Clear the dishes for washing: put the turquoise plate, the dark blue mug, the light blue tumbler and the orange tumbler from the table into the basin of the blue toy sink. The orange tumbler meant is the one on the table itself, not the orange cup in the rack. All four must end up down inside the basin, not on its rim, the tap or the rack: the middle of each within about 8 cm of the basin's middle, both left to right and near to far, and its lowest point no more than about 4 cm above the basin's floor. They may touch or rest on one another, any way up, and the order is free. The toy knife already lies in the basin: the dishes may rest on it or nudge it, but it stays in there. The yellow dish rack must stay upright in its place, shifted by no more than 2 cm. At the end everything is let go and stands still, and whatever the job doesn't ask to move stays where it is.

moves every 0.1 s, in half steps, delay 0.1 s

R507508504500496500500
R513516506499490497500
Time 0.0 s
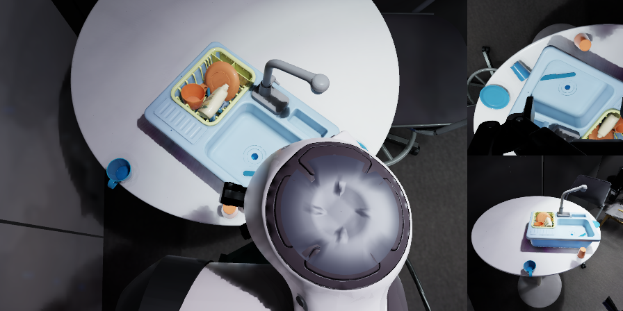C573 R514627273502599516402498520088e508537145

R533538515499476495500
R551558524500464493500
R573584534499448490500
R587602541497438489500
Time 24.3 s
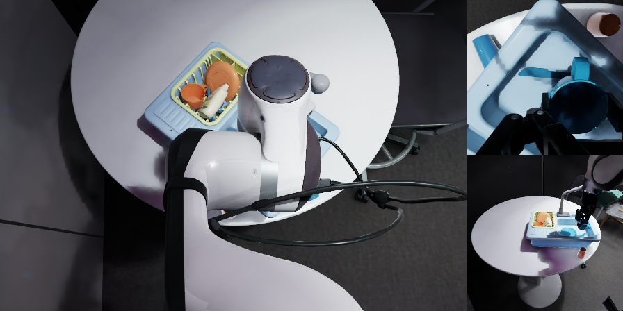C573 R513670299500600500400500496059e508547196

R511578497502490501490
R499580502500492500490
R497568505
R498556508
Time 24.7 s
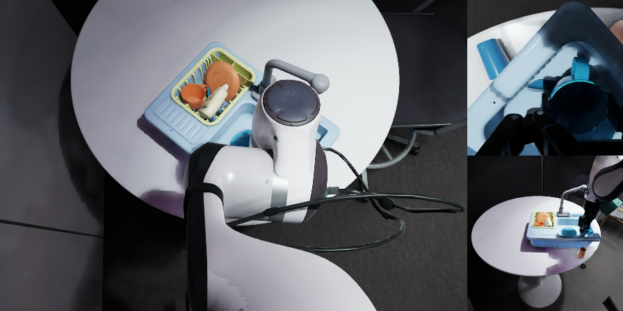C573 R517681298500600500400500493059e509550199

R499538509
R499526509
R499514509
R499508509
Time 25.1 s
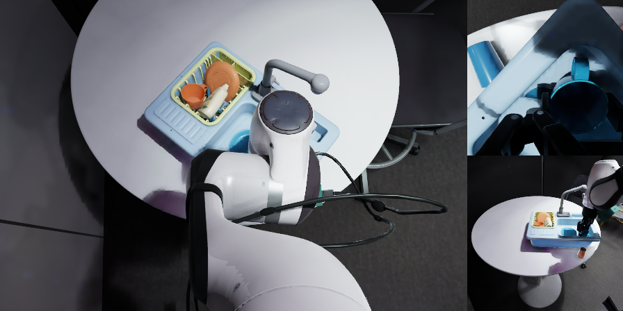C573 R517687298500600499400500492059e509552203

R499504509502496501514
R499502509502496501512
R499502509502496501512
R498502508502496501505
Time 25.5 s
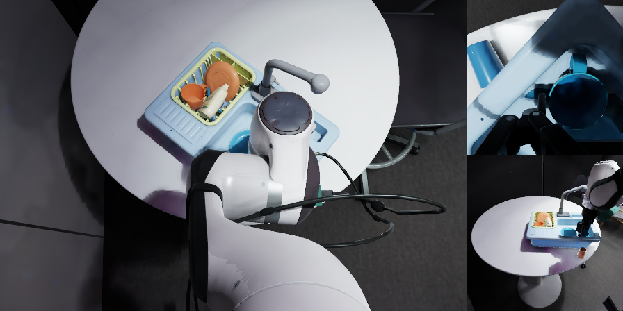C573 R517687298500600499400500492065e509552204

R499502506
R499502506
R500502504
R500500504
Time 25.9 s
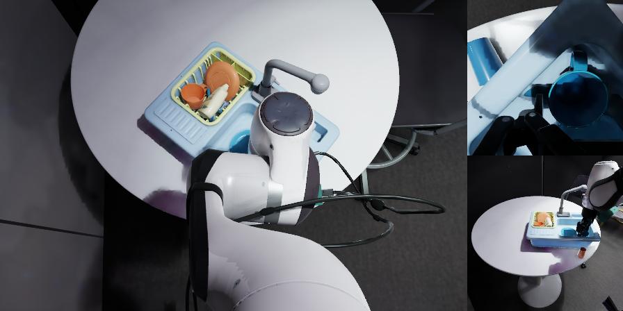C573 R516688298500600500400500491071e509553204

hold
hold
hold
hold
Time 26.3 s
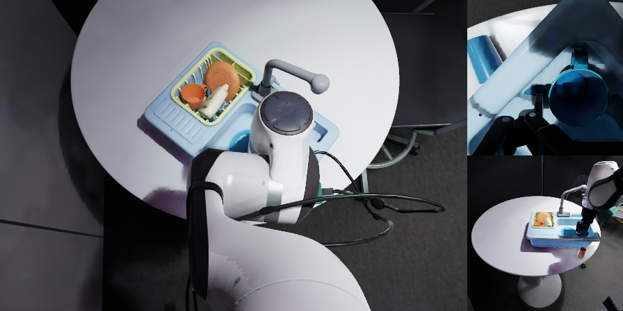C573 R516688299500600500400500490071e509553204

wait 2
R501488498
R501476498
R509446493502498501500
R515418486502496504500
R541404466511490509500
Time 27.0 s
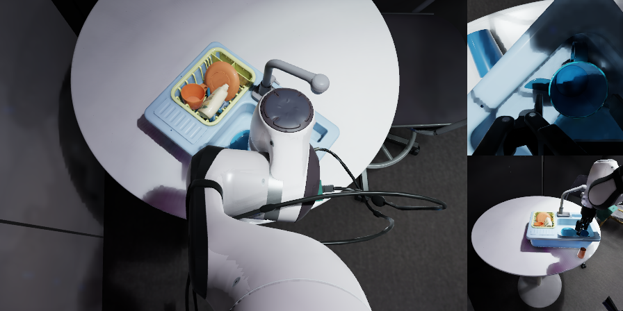C573 R516686300500600502401500490071e509552203

R567398451518484513500
R593422430526476515500
R606448417534472518500
R604484416535470519492
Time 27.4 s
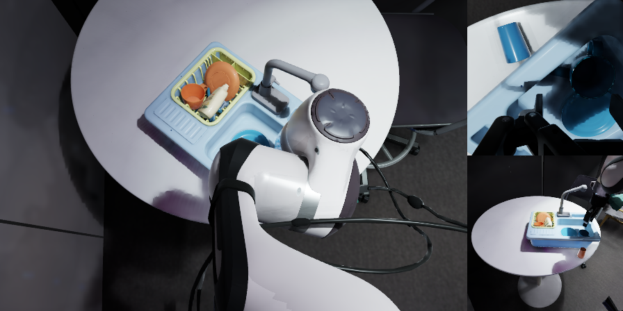C573 R526674299492599511402494481071e513547194

R595508419536470517492
R581530435537470515494
R570542449537470513500
R556554466533472511500
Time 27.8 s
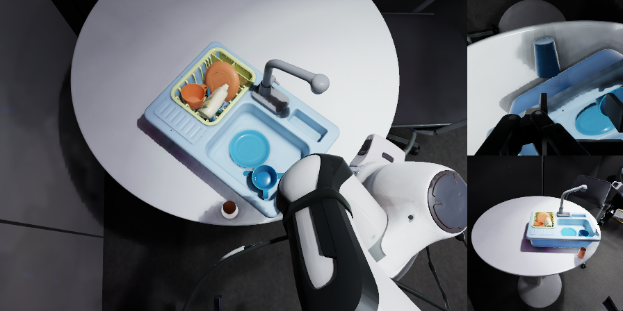C573 R542675290477593527407487466062e518544188

R547566479527474509500
R531562491519480507500
R517552499513484506500
R505528508509490505500
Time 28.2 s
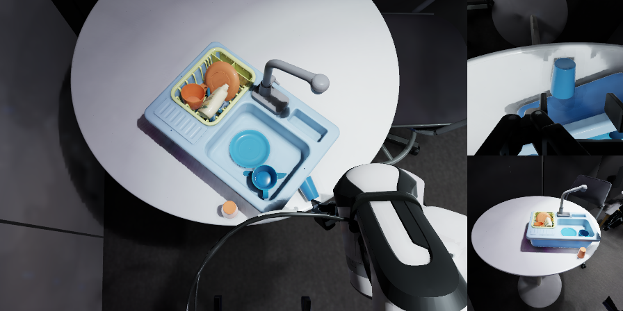C573 R550684285470588537412489454062e524546192

R498510511505494503500
R495498509503496502500
R494494506
R496494502
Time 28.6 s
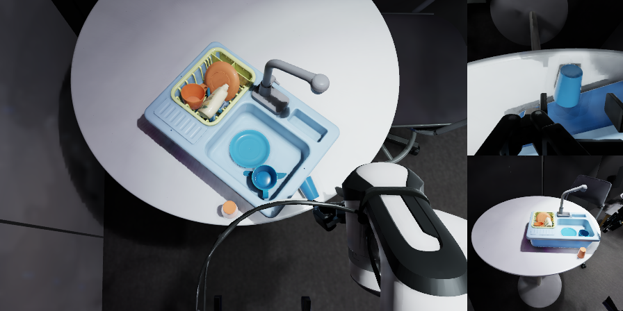C573 R550688286468587538413490451062e526548195

R497496501
R498496499
hold
hold
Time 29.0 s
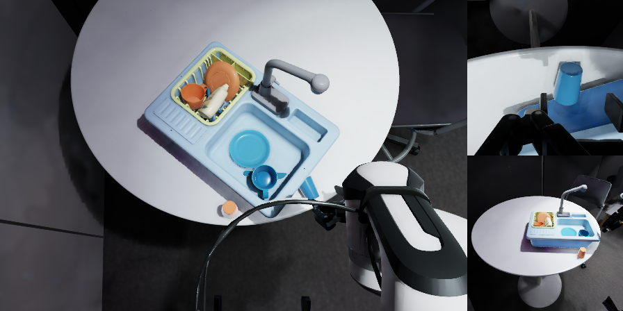C573 R550687287468586538414490451062e526548194

hold
hold
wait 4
R495510504500502500500
R490520508500506500500
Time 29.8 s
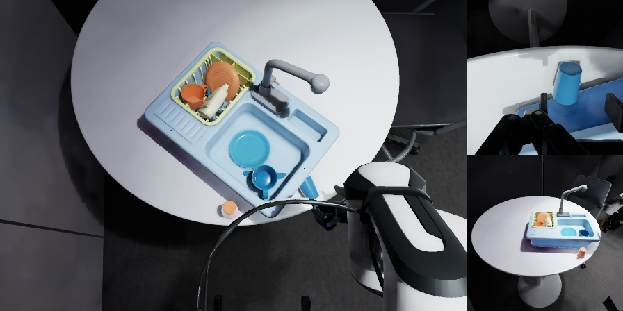C573 R550687287467586539414489451062e526549195

R480548518500512500500
R475576527498518499500
R479586527498516496500
R485586528496512495500
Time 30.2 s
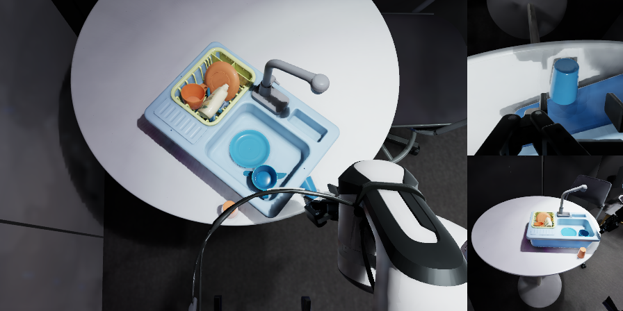C573 R546691289467585542411488456062e527550197

R494568525496506495500
R501552522499504495500
R507534516499504495500
R510524511499502495500
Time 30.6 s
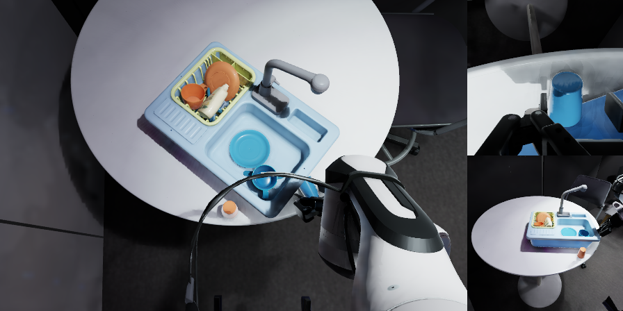C573 R543699291468585542410487459062e528555203

R510518506497502493500
R509514505497502493500
R508514502497502493500
R506516501497502493500
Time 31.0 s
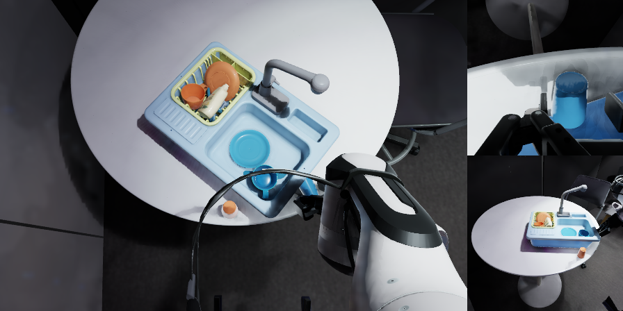C573 R543700293468585543410487459062e529556204

R504514500
R502512501
R502506501
hold
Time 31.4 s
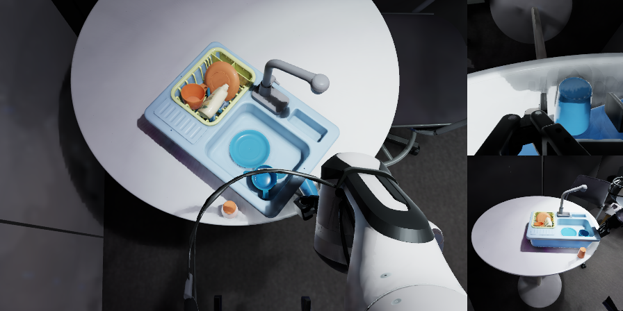C573 R544702293471586542409489459062e528556205

hold
hold
hold
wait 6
R498498499500498500460
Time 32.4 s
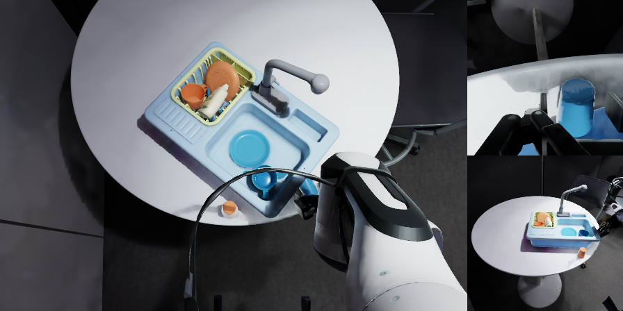C573 R544702293471586542409489460062e528557206

R498498499500498500460
R498498499500498500460
R498498499500498500460
R508492491500500500461
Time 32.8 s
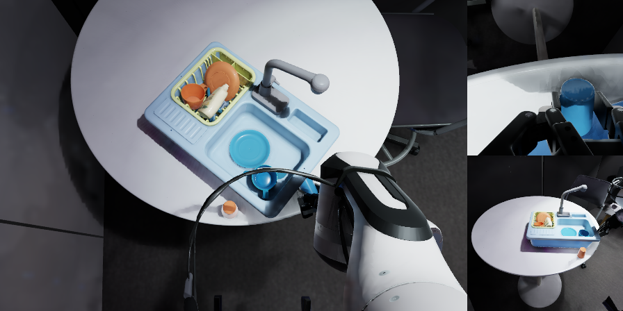C573 R544702293471586542409489460038e528557206

R518488483500500500464
R539470463500498500464
R554450446502498501464
R545408445
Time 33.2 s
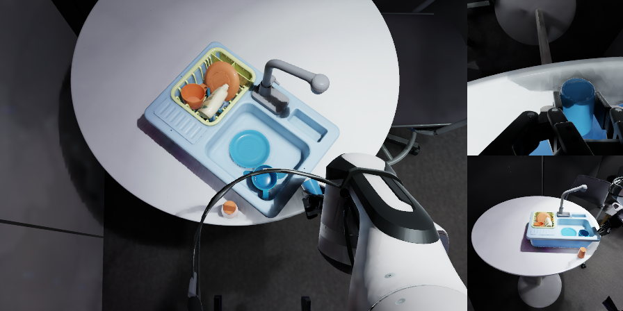C573 R548701292472586542408490461037e528556204

R529372452
R503338467
R484320476
R452344494
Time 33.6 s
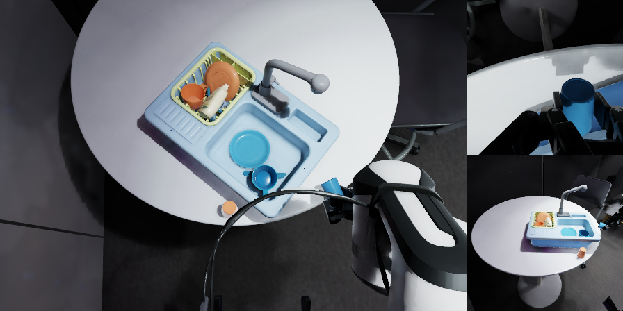C573 R555688289472586543409490461037e527549196

R428376508
R390430532
R363472553493496500490
R349500573494498499490
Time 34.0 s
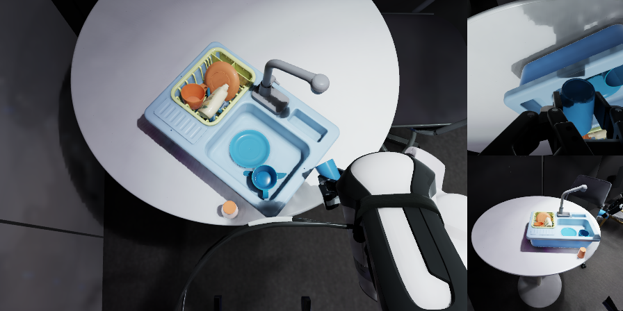C573 R544665294470585544409489460037e519542183

R350510587495498497490
R363528595
R375544600
R409586585
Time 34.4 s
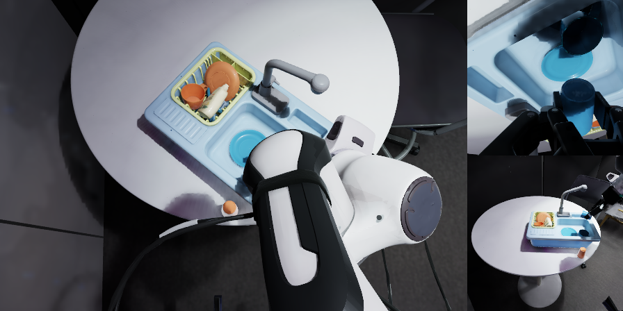C573 R521663303469585543410488459037e514542185

R435620573
R464626556
R480620544
R496594535
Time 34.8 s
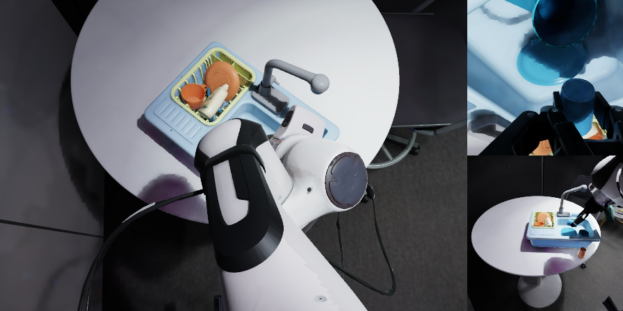C573 R507677312470586541409488460037e513550199

R501574529
R504550524
R506534520
R507520516
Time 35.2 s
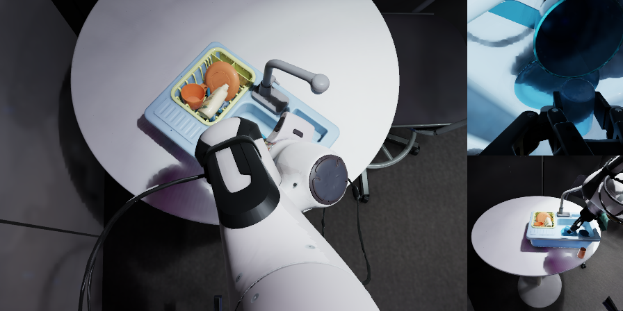C573 R506687314471587540409488460037e514555207

R505514515
R504510512504500498517
R503508511504500498517
R502508508503500499517
